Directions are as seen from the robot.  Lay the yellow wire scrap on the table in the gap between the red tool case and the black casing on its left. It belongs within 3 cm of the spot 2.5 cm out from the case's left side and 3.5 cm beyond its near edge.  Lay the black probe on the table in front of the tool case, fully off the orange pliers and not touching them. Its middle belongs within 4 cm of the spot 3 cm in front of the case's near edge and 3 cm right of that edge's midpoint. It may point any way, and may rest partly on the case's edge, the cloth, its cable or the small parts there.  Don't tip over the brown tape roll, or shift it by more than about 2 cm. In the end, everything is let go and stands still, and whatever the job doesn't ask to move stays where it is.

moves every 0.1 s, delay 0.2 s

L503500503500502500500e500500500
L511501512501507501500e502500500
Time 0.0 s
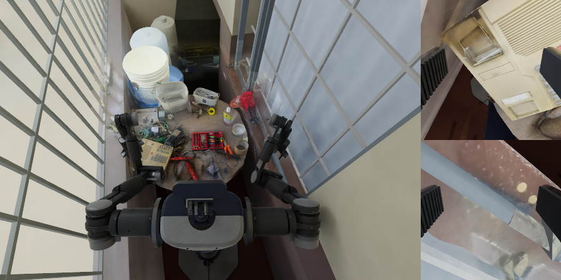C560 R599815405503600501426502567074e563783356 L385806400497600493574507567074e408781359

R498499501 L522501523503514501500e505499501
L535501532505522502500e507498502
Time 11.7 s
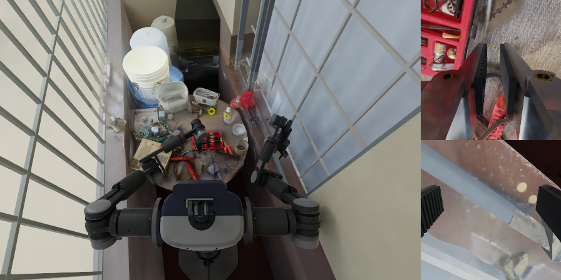C560 R599815405503600501426501567074e563783356 L478833421501600501529500404011e416763372

L488500510500502500500
L492500506
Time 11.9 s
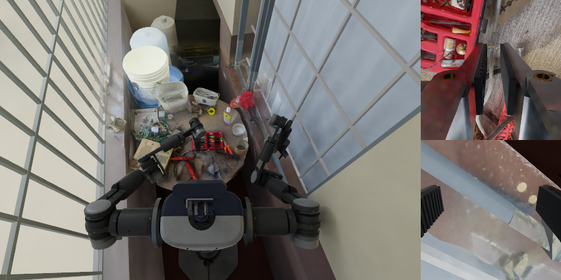C560 R599815405503600501426501567074e563783356 L476833423501600500528500404011e414762373

L492500506500502500500
L490500508500503500500
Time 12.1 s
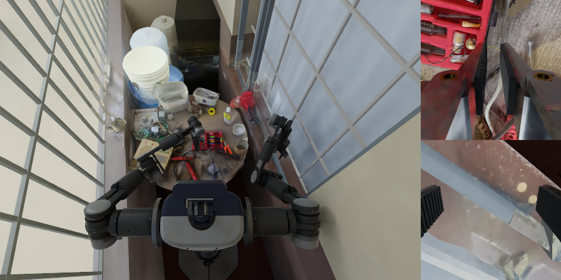C560 R599815405503600501426501567074e563783356 L475833424501600500526500404011e413761373

L487500509500503500500
L487500509
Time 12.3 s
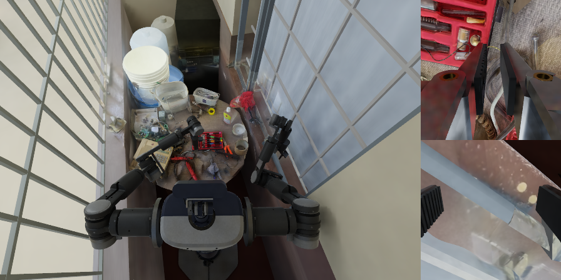C560 R599815405503600501426501567074e563783356 L473833425501600500524500403011e412761374

L488500509500502501500
L488500509500503501500
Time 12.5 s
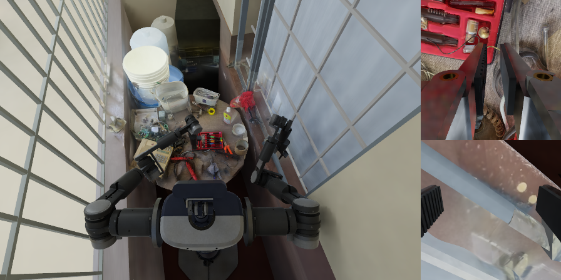C560 R599815405503600501426501567074e563783356 L470833428501600500522500402011e411760374

L492500506
L492501506
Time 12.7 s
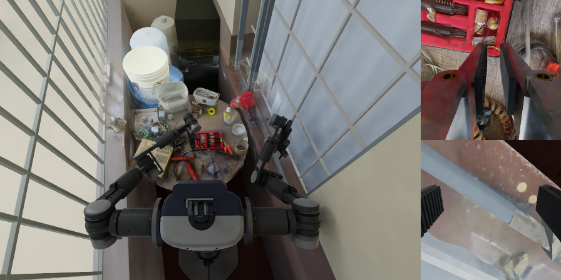C560 R599815405503600501426501567074e563783356 L468833429500600500520500402011e410760375

L490503507500501500500
L488504508
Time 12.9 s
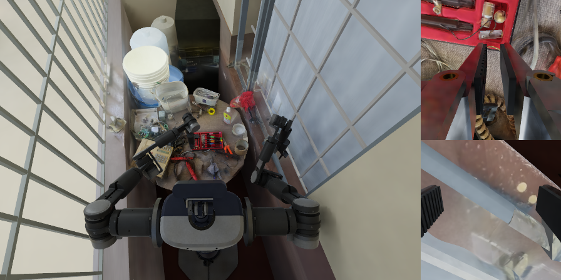C560 R599815405503600501426501567074e563783356 L467833430500600500519500402011e409759375

L490503507
L492506506
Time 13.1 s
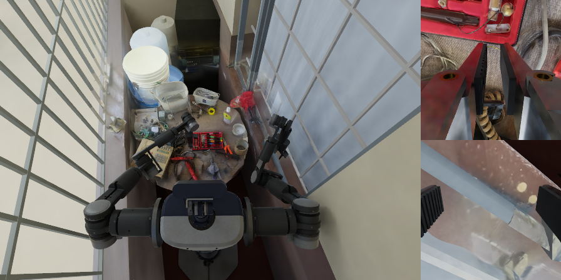C560 R599815405503600501426501567074e563783356 L465834432500600500518500402011e408759375

L492509506
L494506503
